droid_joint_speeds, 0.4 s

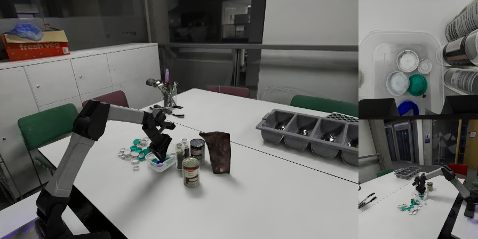R joints 6 133 106 -40 11 3, 498 22 41, 40 -15 -91, -1 -99 16, 19. Camera -49 -652 640, 65 64 -41, 68 -73 -6

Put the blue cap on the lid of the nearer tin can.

[0.00, 0.03, -0.04, 0.04, 0.00, 0.00, 0.73]
